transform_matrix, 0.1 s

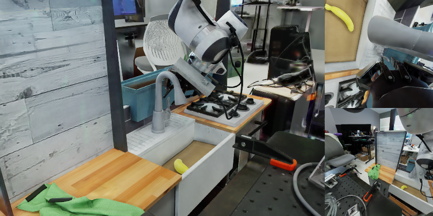R 734 -377 105, 60 11 -79, 72 34 60, 30. Camera 180 321 434, 60 -71 -38, -76 -64 0
matrix: -0.336 0.724 0.603 0.734 0.933 0.342 0.109 -0.377 -0.128 0.599 -0.790 0.105; gripper: 0.030

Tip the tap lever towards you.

matrix: -0.351 0.719 0.600 0.733 0.927 0.358 0.114 -0.382 -0.133 0.596 -0.792 0.092
